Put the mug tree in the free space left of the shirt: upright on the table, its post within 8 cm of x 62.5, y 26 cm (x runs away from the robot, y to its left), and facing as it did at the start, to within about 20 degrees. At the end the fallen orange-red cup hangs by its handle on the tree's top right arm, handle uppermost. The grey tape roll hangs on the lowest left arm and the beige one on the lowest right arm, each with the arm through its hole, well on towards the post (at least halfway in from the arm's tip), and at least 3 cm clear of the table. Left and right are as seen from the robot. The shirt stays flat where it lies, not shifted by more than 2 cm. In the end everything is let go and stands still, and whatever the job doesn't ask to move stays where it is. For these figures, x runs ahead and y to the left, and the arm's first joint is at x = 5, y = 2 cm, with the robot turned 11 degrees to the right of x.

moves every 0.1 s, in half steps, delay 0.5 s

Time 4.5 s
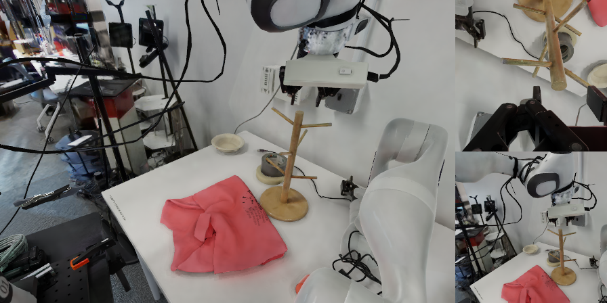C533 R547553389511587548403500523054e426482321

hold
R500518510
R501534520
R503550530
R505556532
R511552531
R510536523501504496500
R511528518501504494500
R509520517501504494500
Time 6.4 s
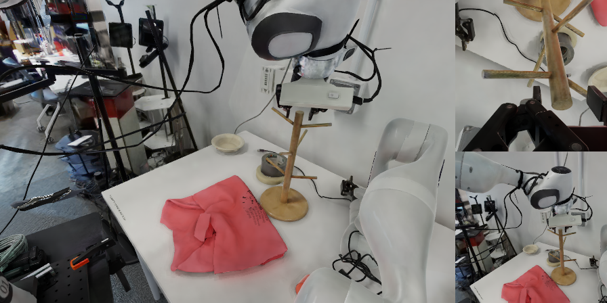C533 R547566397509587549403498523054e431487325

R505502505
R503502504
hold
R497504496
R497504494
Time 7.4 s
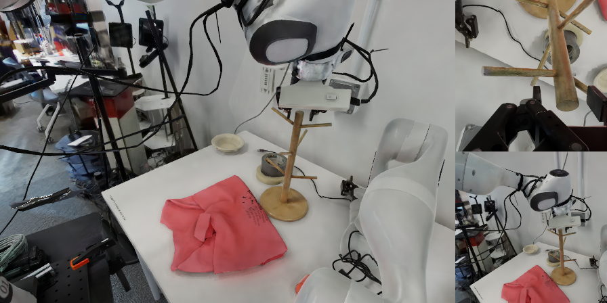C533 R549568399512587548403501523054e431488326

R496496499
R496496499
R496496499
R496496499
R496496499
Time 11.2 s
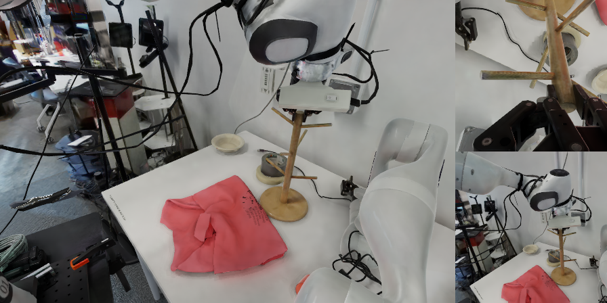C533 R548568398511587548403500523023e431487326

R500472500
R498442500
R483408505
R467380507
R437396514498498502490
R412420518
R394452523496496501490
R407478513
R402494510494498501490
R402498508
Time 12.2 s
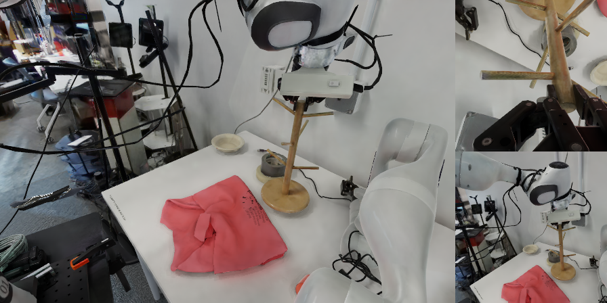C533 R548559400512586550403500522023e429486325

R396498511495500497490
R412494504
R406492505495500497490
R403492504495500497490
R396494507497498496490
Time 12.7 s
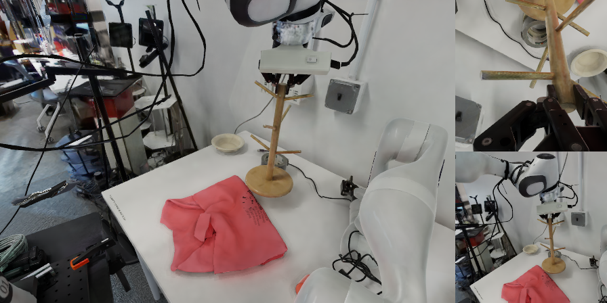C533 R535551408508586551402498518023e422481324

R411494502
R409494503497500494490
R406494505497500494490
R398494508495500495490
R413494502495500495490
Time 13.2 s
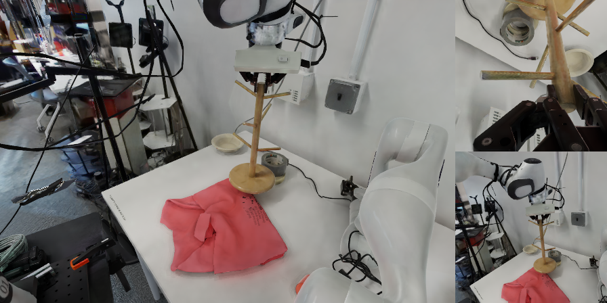C533 R521552414506586550401498515023e415477322

R411494502497500494490
R411494502
R404496506497500494490
R417494501
R413494502497500494490
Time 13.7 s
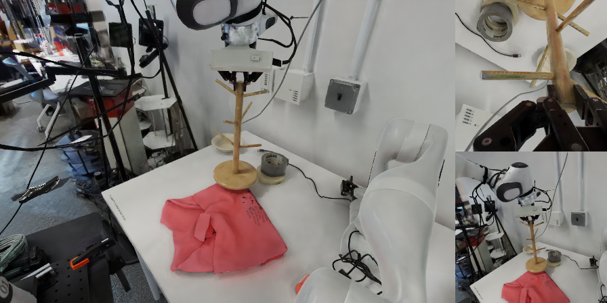C533 R506553420504586550401498511023e408474320

R414494504497500494490
R406494505497498494490
R421494501497500494490
R419494501499500494490
R417494503499500494490
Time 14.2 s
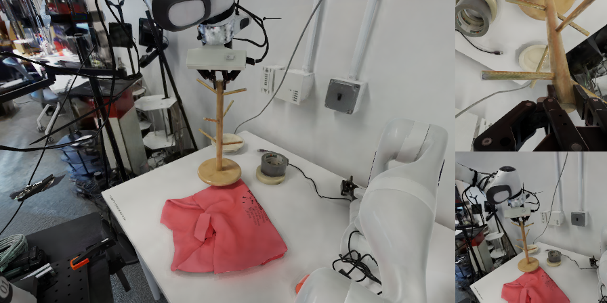C533 R492554426502586550400498508023e402472318

R410496507499500492490
R423494500499500494490
R421502501499500494490
R425508500499500494490
R431510499499502492490
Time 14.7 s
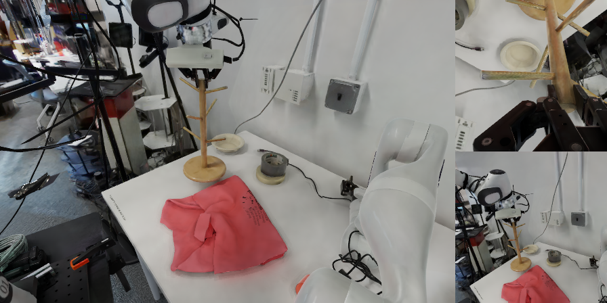C533 R478554432500587550400497505023e397470316

R446524495499502492490
R462530488499504494490
R479532481499504494490
R487530480499504494490
R491518483501504494490
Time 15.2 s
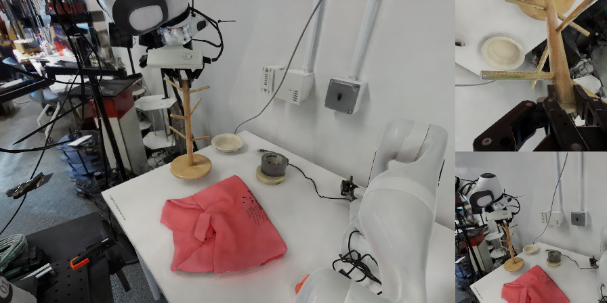C533 R464556437498587550400497501023e394470315

R494516487501504496490
R494514489
R494514491
R495512493
R493512493
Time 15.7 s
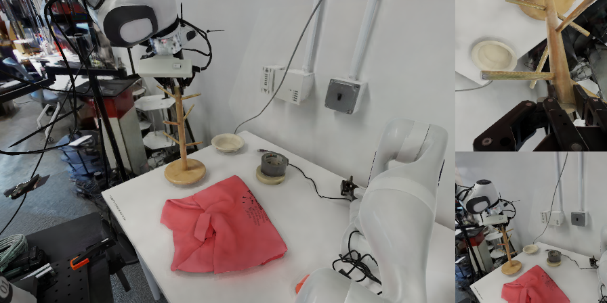C533 R458562438499587549400498501023e393469316

R493512493
R495510493
R495506493
R494504491
R494504491
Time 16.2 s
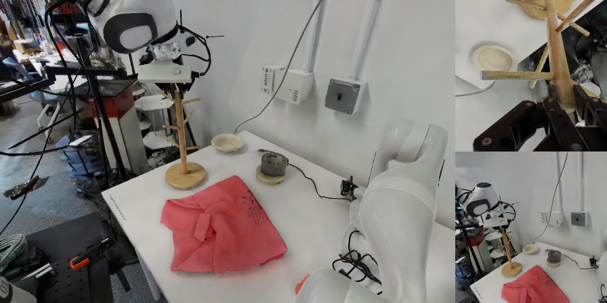C533 R458566437499588548400498502023e393470317

R494504491
R494502491
R494502491
R494502489
R496502487
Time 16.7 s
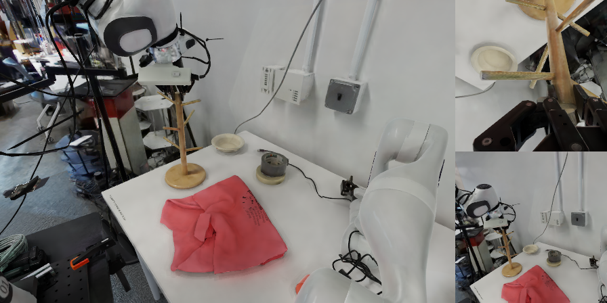C533 R458567438500587549400498502023e393470317

R496502487
R498500488
R500500490
R501500492
R501500496
hold
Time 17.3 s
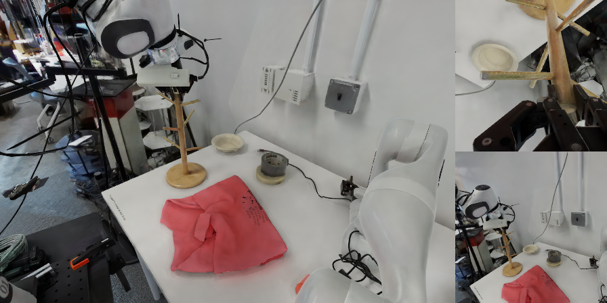C533 R457567438501587550400500503023e393470317

hold
hold
R498500500500498500524
R498500500500498500524
R498500500500498500524
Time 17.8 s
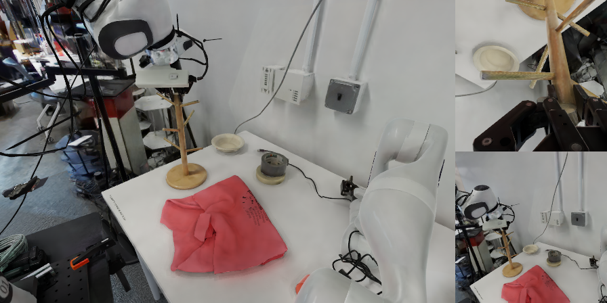C533 R457567436502587550400500503023e392469316

R498500500500500500516
R498500500500500500507
hold
hold
hold
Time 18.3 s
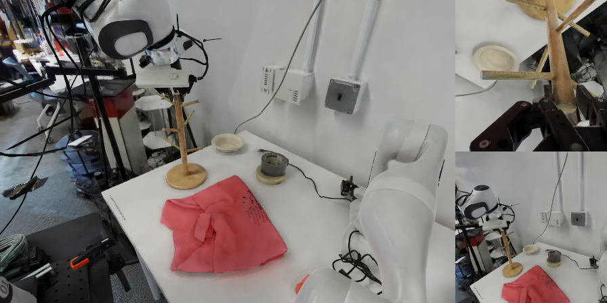C533 R457567436502587550400500502035e392469316

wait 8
R501472482
R504444463498498498500
R516436439494492491500
R531438418489486484500
R540452410487482480500
R548474407484478476500
R556488408483476472500
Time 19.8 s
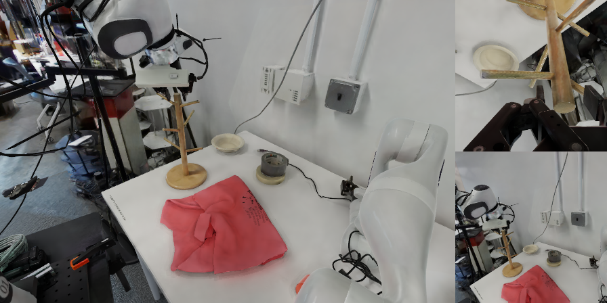C533 R457566436501587550400500502047e391469314

R552498421484476474500
R561510429484480476500
R569520436484482476500
R579528440484482478500
R585542462487490484500
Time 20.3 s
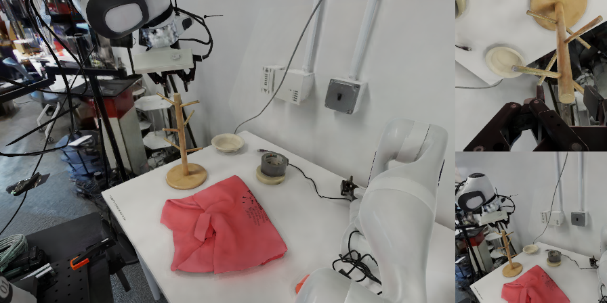C533 R462556424505588547401509493047e386468306

R589556486490498489500
R592568507493502493500
R578558518495502495500
R582560531498506498500
R586560541498510500500
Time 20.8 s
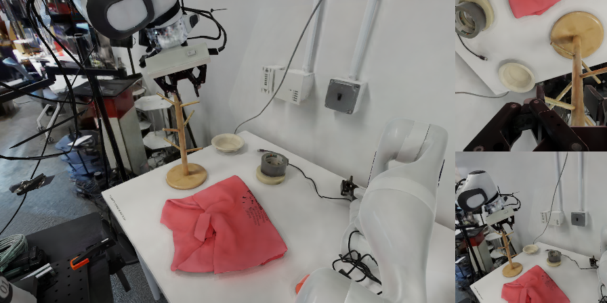C533 R472558411511591540404521481047e385468304

R593566550500512502500
R580554546500512502500
R583560549503514504500
R583562551503516506500
R588568555505518507500
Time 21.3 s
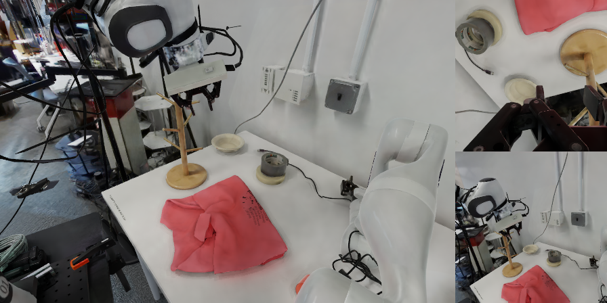C533 R481567409513592537404521481047e392468309

R576556546505516505500
R581562548503516506500
R583566549503518506500
R588570555505520507500
R577560548505516505500
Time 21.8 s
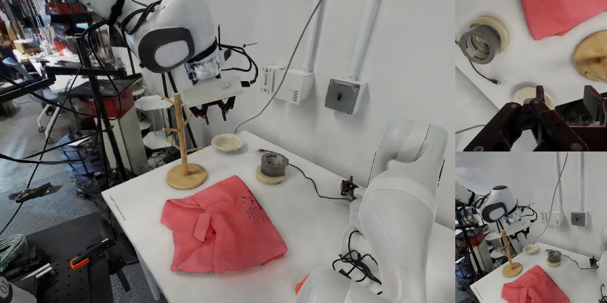C533 R491577414512593536403518487047e402472319

R581566548505516505500
R583570549505518505500
R588574553505520507500
R576564546505516505500
R579568548503516506500
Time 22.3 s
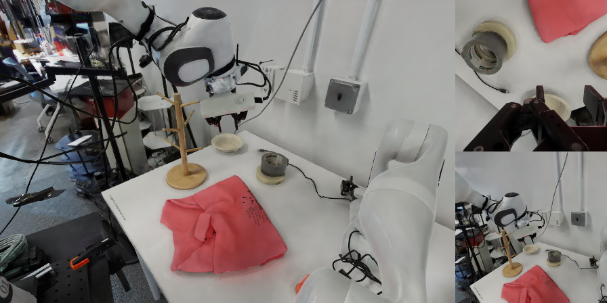C533 R500587419511593536401514495047e412477327

R581572550503516508500
R588578553503518508500
R574568543503516508500
R574572543504516510500
R572572541504516510500
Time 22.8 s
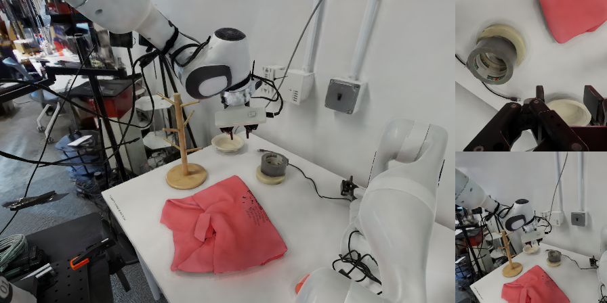C533 R510597423510593535401510502047e421485334

R570568541504516510500
R565566538504514510500
R554554532503512508500
R547548529503510508500
R542542524503510506500
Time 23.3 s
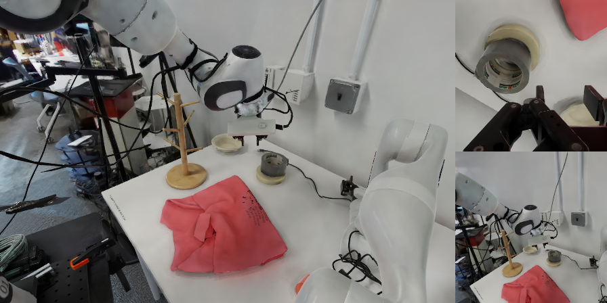C533 R520607429510593536401507510047e430496341

R538538522503508506500
R535536519501508506500
R533536517501508506500
R533536515501508506500
R531536515501508506500
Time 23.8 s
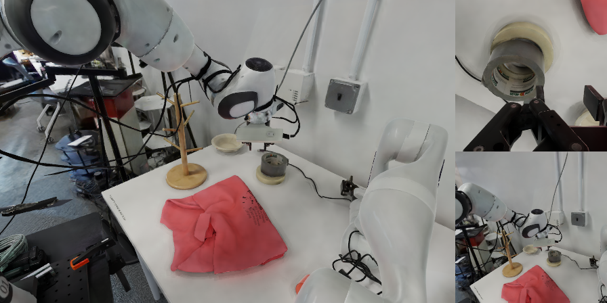C533 R527614433509593536401504516047e436505345

R531536513501506504500
R526532510501506504500
R522528509501506504500
R519524505501504504500
R517522503
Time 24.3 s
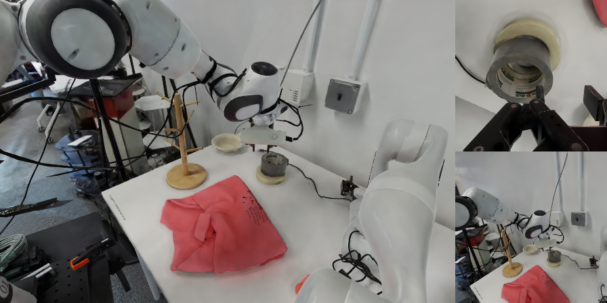C533 R530617435509593536402502519047e438510346

R515520504
R514520502
R513520504
R511514504
R507508505
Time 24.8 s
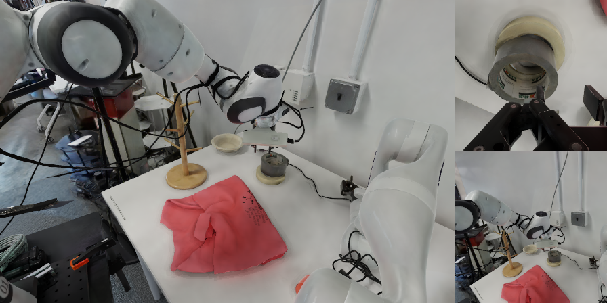C533 R532619436509593536402502520047e440513347

R503500504
R498496502
R496494501
R496496499
R494496499
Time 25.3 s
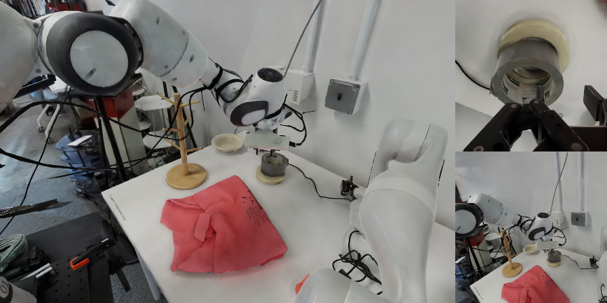C533 R534622436508593536402500521047e441516348

R494498499
R493498497
R495498497
R497498494
R497498494
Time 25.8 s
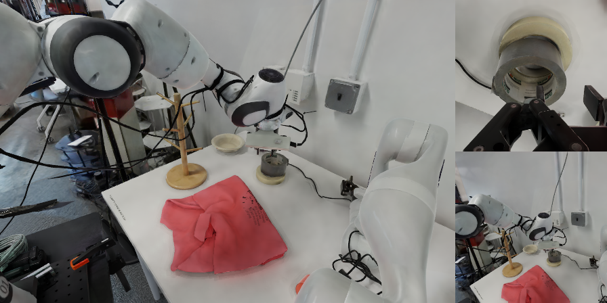C533 R534622437508593537402500521047e441517348

R497498494
R495498497
R495498497
R495498497
R495498497
R497498496
R497498496
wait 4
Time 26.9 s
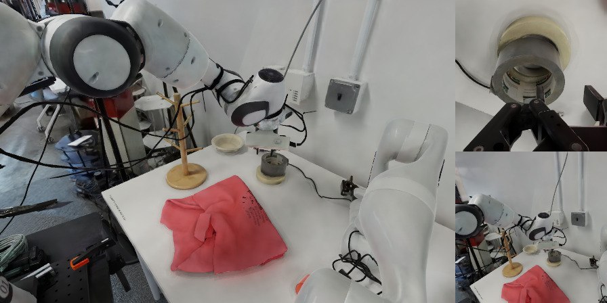C533 R534622437508593537402500521047e441516348

hold
hold
R504518510
R505536517
R506554525
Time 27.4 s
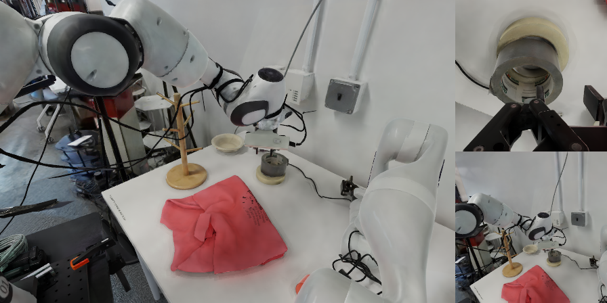C533 R533621437507593536402500521047e441516348

R509564531
R516564534
R522550535501502496500
R526540536503504493500
R526534536503504493500
R526530534503502493500
R524534533501502494500
R521534529
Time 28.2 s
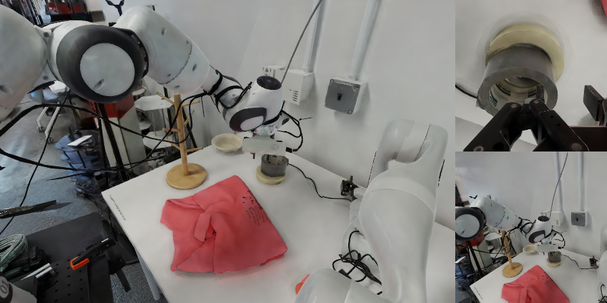C533 R531628438505593536402498520047e442519349

R521534529
R521532529
R521528527
R522524523
R522518521
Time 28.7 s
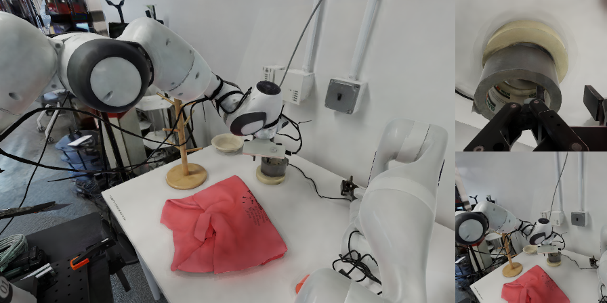C533 R532632440506593536402498520047e443523350

R520516521
R519514519
R519514519
R517512517
R517504516
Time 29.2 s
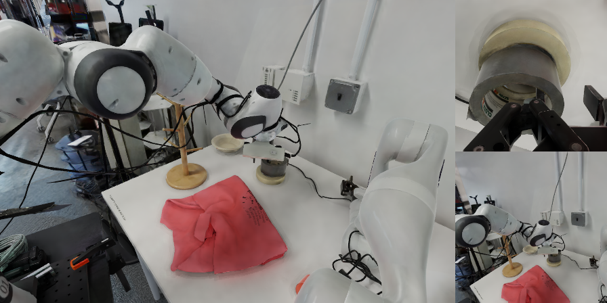C533 R532635441506593536402498521047e443527351

R516496512
R513490506
R508490501
R502494498
R497498494
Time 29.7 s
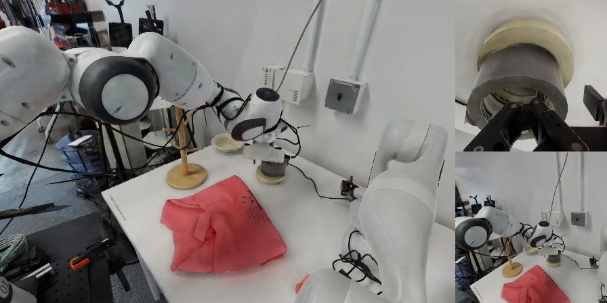C533 R533637443506593536402499521047e444529352

R495500495
R493500495
R493500495
R493500495
R493500495
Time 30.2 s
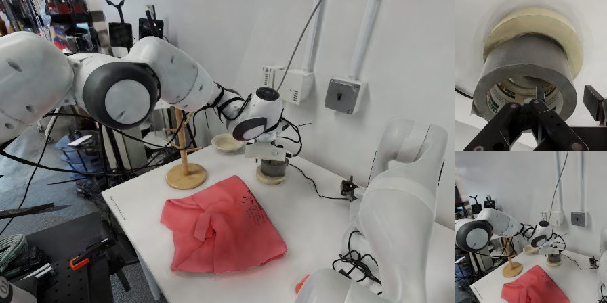C533 R535636444509593537402501521047e444532353

R493500495
R493500495
R495500497
R495498497
R498496498
R498496498
R498496498
R498496498
R498496498500500502460
R498496498500500502460
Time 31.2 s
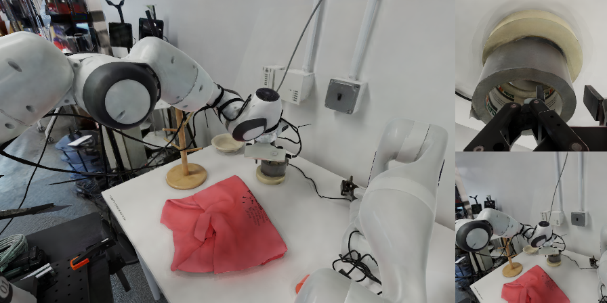C533 R535637444509593536402501521047e444532353

R498498498500500502460
R498500498500500502466
R500500498500500500475
R500502500500500500483
R500500500502500500484
R500500500502500500484
hold
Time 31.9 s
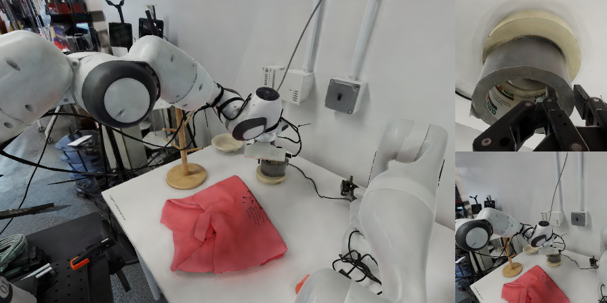C533 R534636444508593536402500521020e444531352

hold
hold
hold
hold
hold
hold
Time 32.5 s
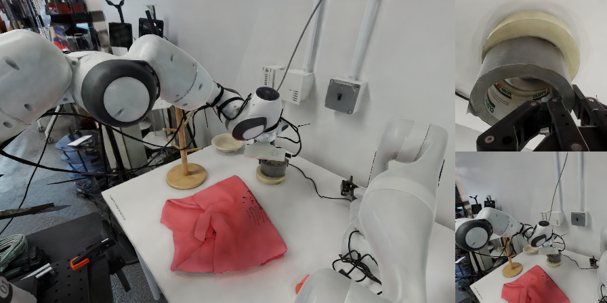C533 R534636443508593536402500521016e444531352

hold
hold
hold
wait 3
R498472498
R493442495
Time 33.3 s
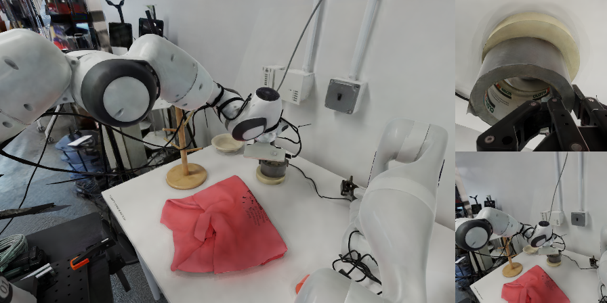C533 R534636443508593536402500522016e444530352

R476412478498494500490
R459390460496488501490
R439402439494482501490
R425424423492478503490
R415446413490476504490
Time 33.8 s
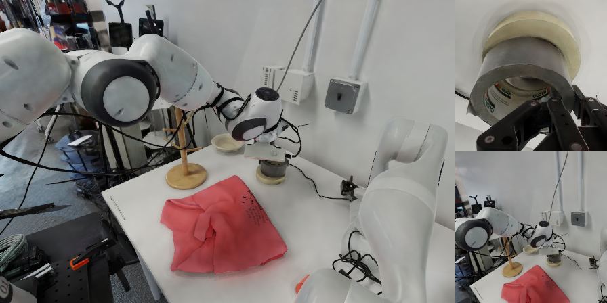C533 R534636443508593537402500521016e444529352

R432468428492482503490
R434472428492482501490
R434472428492480499490
R431470424492478499490
R447470438494482499490
